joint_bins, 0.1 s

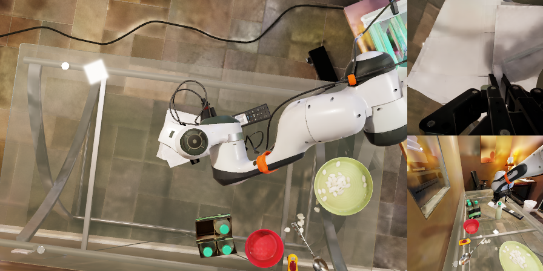R joints 7 58 -17 -72 15 133 -10, 768 -72 26, 8 -5 -100, 1 100 -5, 9. Camera 728 -5 1508, -1 -5 -100, -93 37 -1

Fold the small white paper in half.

128 128 127 127 129 128 127 1
